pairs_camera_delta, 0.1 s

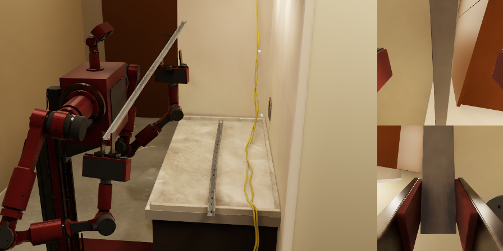R -271 36 1492, 7 -99 -8, -96 -9 25, 23. L -83 -344 2069, -3 -91 -42, 96 8 -26, 84. Camera 829, 0 -94 -34

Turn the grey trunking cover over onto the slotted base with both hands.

R: grip=-23 | L: position x=+1 y=+2 z=+0 rotation rx=+0.3 ry=-0.4 rz=+0.1 grip=-1
